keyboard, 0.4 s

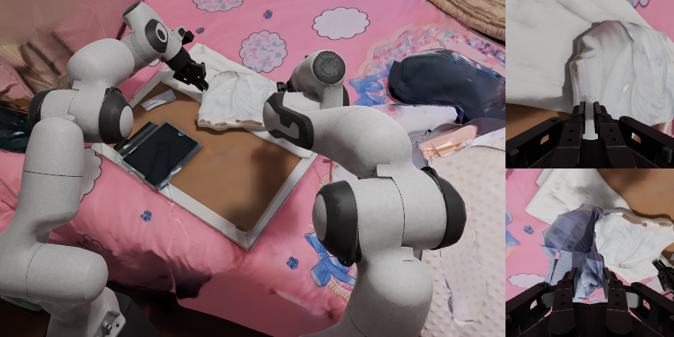R 118 972 839, -11 82 56, -98 1 -21, 30. L -166 1165 1011, 54 83 -14, 81 -56 -20, 10. Camera 1235, 0 86 51, 100 0 0

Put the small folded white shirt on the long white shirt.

R> a2 f2 w4 x29 L> a4 f7 w1 x10
